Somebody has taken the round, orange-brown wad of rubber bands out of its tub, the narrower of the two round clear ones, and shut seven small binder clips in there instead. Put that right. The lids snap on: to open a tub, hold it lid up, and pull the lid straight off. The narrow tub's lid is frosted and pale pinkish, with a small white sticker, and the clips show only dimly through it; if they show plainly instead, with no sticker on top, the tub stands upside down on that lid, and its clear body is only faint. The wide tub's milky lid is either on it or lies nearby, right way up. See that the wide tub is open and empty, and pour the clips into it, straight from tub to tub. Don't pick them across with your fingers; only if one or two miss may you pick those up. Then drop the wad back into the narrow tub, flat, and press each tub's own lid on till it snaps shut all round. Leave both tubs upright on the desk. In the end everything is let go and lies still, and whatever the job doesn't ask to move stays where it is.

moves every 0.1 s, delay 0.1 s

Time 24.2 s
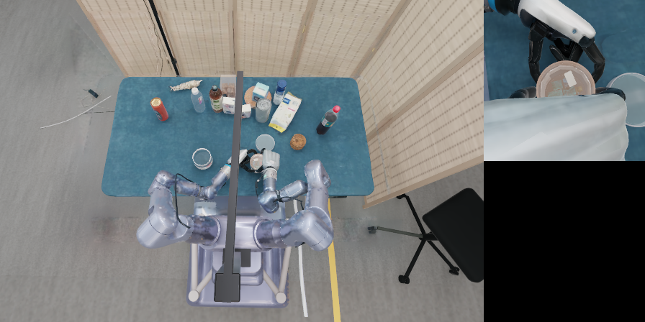C572 R522784339444582513523500597082e571716302 L515794341590538480522500598077e425724299

R500490500
R500491501
R500492501
R501493500 Le505497505
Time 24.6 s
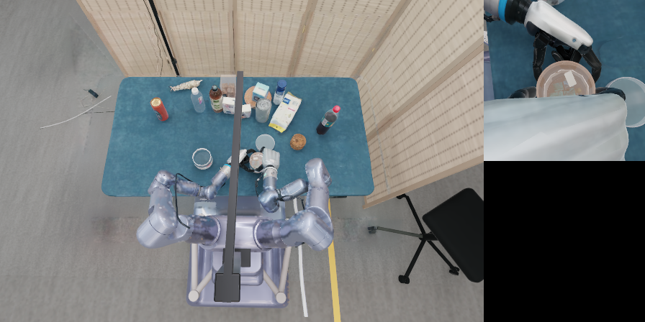C572 R521780339444582512522500597082e571715303 L515794341590538480522500598077e425724299

R501493500 Le505496506
R501493500
R500495501
R501498501
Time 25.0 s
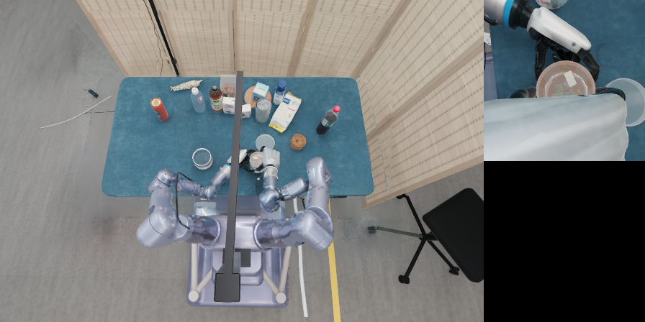C572 R521778339444582513523500597082e571714303 L515794341590538480522500598077e426723300

hold
hold
hold
hold
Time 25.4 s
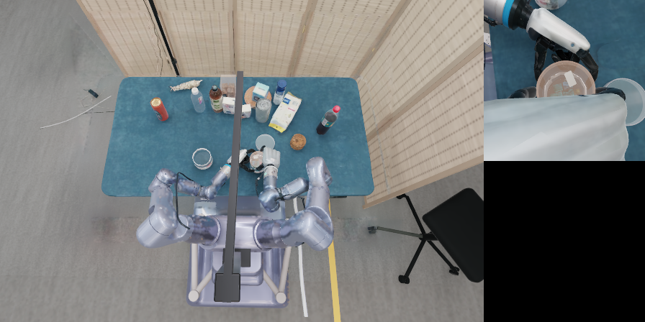C572 R522778339444582513523500597082e573713303 L515794341590538480522500598077e426723300

hold
R514499496
R527498493
R534498493 L496491502506502505490
R532497492 L492481505512505510490
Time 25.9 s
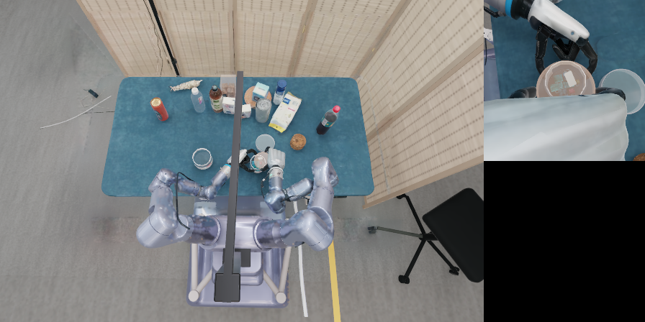C572 R530777337444582513523500597082e579710302 L515793340588542479524498597077e425721301

R523499495500498500490 L487472508513505509490
R513501498500496500490 L483470509512504509490
R507501499500496500490 L485474508510503508490
R495505502500493500490 L485472509509503506490
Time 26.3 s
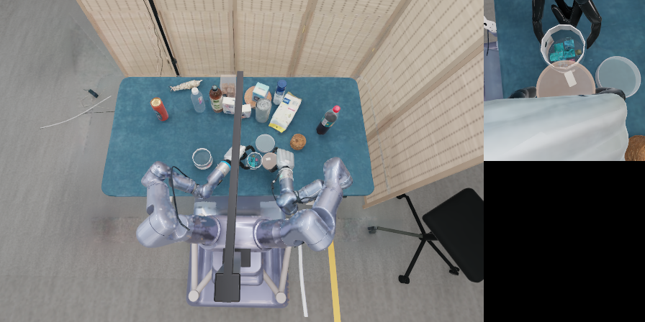C572 R537776337444582512519499598082e586705301 L509783343580557482531486594077e420714306

R482508505499490500490 L483470507510504506490
R477508507499488500490 L482468508510504506490
R472509509499486500490 L481470507510504507490
R466509512500485500490 L478473507511505507490
